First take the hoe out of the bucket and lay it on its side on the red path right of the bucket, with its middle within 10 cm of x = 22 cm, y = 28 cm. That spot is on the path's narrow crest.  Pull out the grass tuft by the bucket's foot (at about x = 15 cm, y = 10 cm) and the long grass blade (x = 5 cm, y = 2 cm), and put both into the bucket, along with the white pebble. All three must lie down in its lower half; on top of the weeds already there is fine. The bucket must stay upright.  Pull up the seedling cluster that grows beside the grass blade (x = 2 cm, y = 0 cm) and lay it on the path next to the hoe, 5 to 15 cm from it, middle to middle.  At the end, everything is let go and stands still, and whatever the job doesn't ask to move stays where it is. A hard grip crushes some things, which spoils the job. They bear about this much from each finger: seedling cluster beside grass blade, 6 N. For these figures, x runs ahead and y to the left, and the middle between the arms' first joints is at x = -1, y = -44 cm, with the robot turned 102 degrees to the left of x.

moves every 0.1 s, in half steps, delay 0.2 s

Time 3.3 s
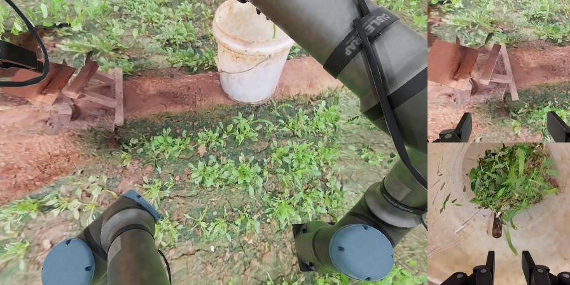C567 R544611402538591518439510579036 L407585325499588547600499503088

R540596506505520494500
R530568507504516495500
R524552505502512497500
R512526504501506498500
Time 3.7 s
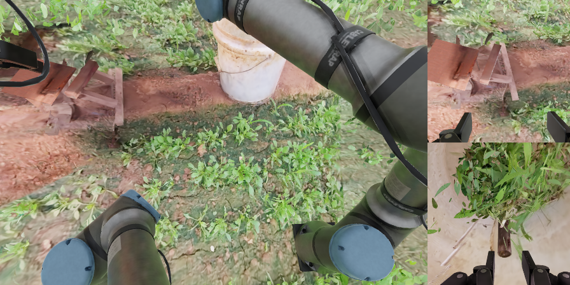C567 R553631403544588515453508588036 L407585325499588547600499503088

R506514502
R502504501
hold
hold
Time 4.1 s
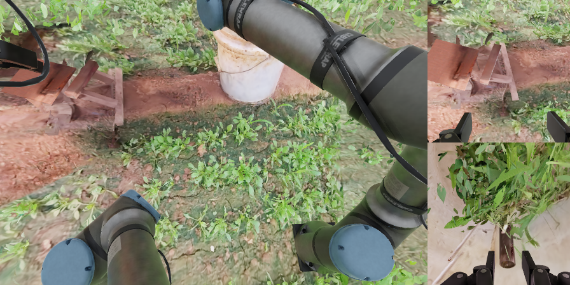C567 R554634404545588515455508589036 L407585325499588547600499503088

R511520505502500497500
R521536508504500495500
R532550511506500492500
R530550509505498494500
R526544509503498492500
R521534508502498494500
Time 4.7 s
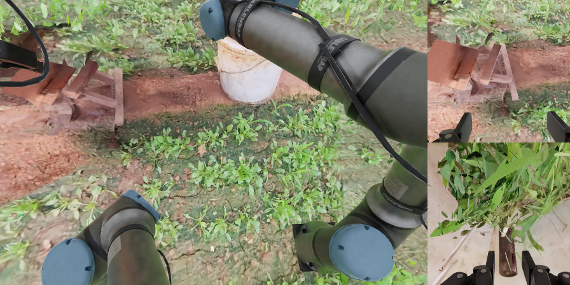C567 R558641405548586518455507589036 L407585325499588547600499503088

R511518505
R506510502
R503504500500502500464
R503502500500502500464
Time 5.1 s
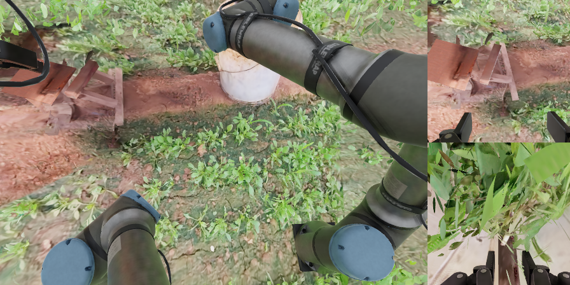C567 R561645406550585519454507589036 L407585325499588547600499503088

R503502500500500500464
R502502501500500500476
R502502501500500500476
R502502501500500500476
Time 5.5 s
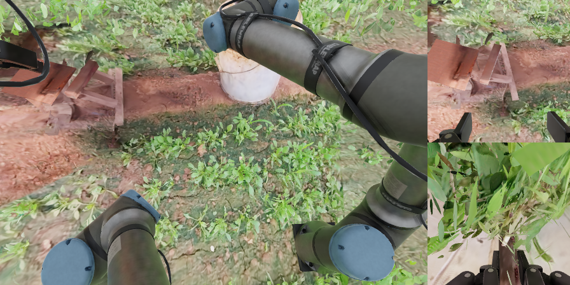C567 R561645406550585519455507589024 L407585325499588547600499503088

R502502501
R502500501
R501500498
R501502498
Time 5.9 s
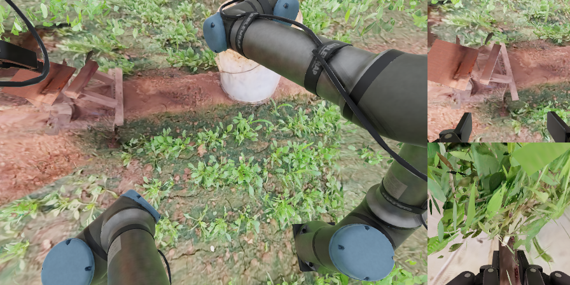C567 R561645406550585519455507589024 L407585325499588547600499503088

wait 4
R500480497
R496460495
R492430494
R488414496
R487384493
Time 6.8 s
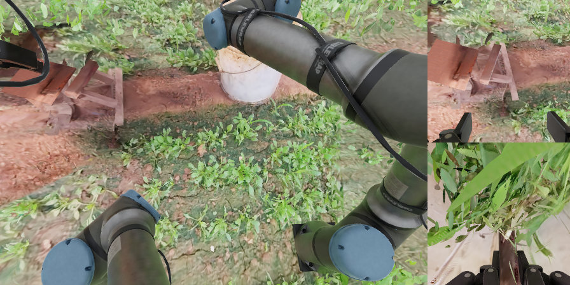C567 R561640405550585518455508589024 L407585325499588547600499503088

R489360492
R487342491
R486342492
R487342491
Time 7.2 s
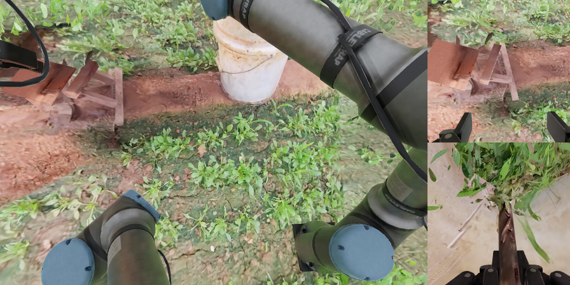C567 R559621404550585518455508589024 L407585325499588547600499503088

R491342491
R501346491504502505490
R509352491507504507490
R531380491512506514490
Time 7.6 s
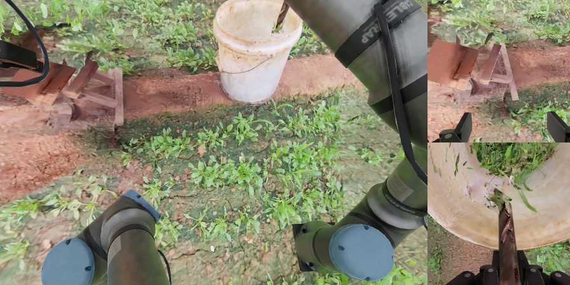C567 R558589403550585519455507589024 L407585325499588547600499503088

R553404491514506518490
R591458489522508528490
R616490490529512535490
R640524487532514541490
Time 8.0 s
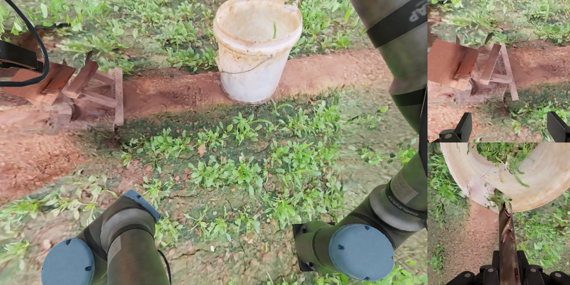C567 R566571402541588525458494591024 L407585325499588547600499503088

R643528490532516541490
R646544489534514542490
R640552490536516543490
R625576491539516548490
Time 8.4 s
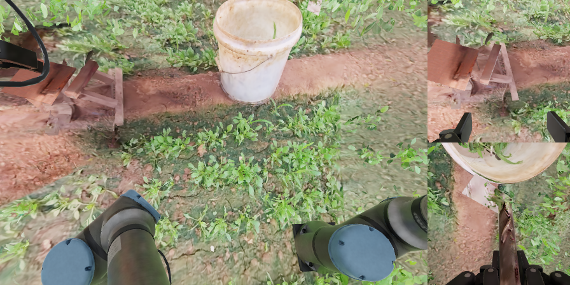C567 R591577400521589540473466590024 L407585325499588547600499503088

R608594494541518552490
R575622495543518553490
R550634496543520553490
R518644498541518549490
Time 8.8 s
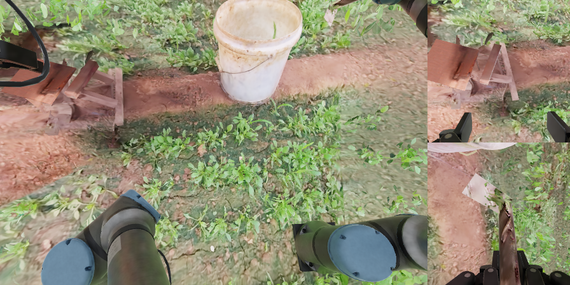C567 R610591399502581558494442581024 L407585325499588547600499503088

R507648500538518547490
R496650502536516546490
R496652502536516546490
R489650502527512534490
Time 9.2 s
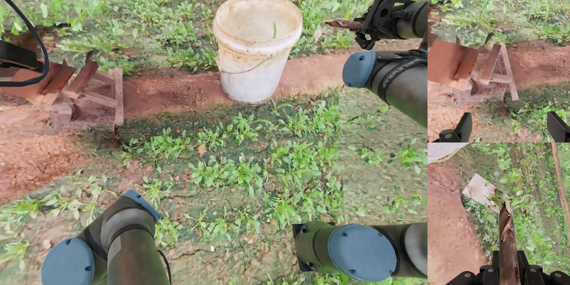C567 R614617399487562578523426563024 L407585325499588547600499503088

R484650501516508522490
R482630502509504511490
R480616503506502509490
R485582504505502506490
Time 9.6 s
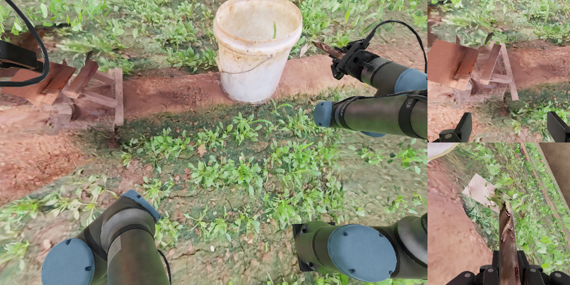C567 R612647399482545588543423548024 L407585325499588547600499503088

R488562503
R494528501
R496512499
hold
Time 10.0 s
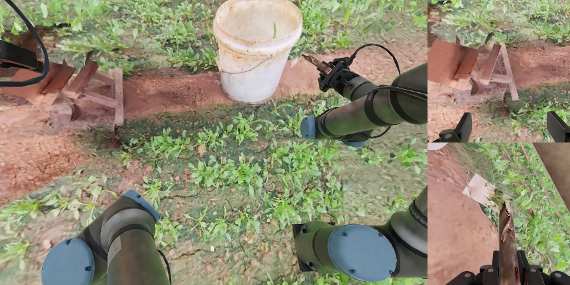C567 R610659400482542589546424546024 L407585325499588547600499503088

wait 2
R499508502
R496520502
R496528502
R494528501
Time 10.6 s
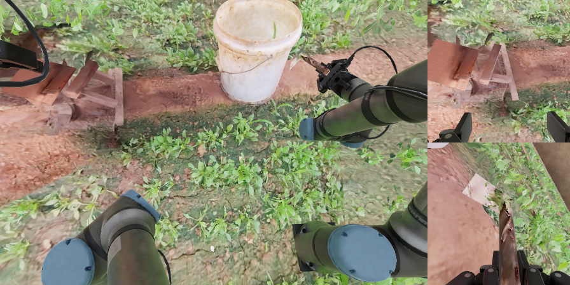C567 R610661400482542589546424546024 L407585325499588547600499503088

R496524502
R496524502
R498516503
R497510500
